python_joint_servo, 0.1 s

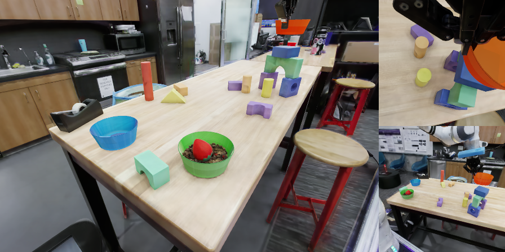R joints -20 -1 -11 -108 -13 115 -27, 486 -348 270, 0 -25 -97, 0 -97 25, 3. Camera 156 430 276, 65 -58 -48, -67 -74 -2
arm.servo_j([-0.349, -0.010, -0.199, -1.883, -0.222, 2.012, -0.465])
arm.gripper.move(0.003)

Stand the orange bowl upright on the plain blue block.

arm.servo_j([-0.359, 0.032, -0.207, -1.872, -0.204, 2.039, -0.479])
arm.gripper.move(0.000)
